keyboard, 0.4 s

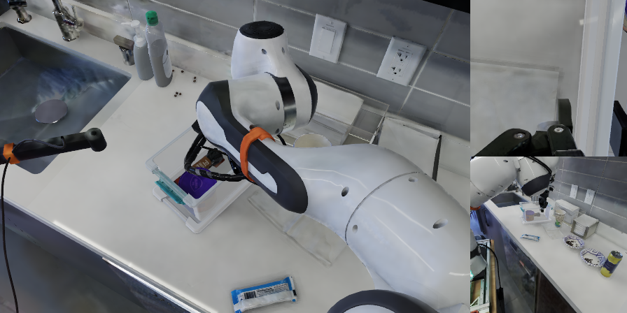R 20 726 466, -5 99 -9, -74 2 67, 28. Camera 851, 0 83 56, 100 0 0

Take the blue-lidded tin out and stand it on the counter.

> a7 r24 w7 q3 z57
